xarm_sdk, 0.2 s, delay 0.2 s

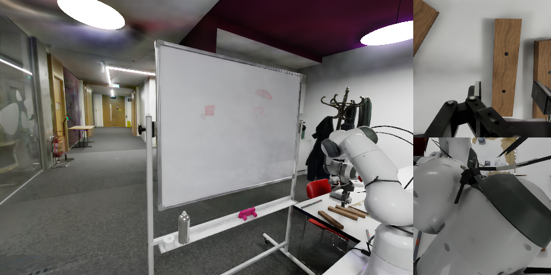R 543 342 77, -1 1 -100, 98 20 -1, 66. Camera -859 -121 665, 49 86 -13, 87 -49 4
arm.set_servo_cartesian([542.9, 342.3, 76.9, -179.5, -1.0, 101.5])
arm.set_gripper_position(640)

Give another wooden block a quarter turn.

arm.set_servo_cartesian([548.1, 345.2, 72.1, -179.6, 0.2, 101.1])
arm.set_gripper_position(635)
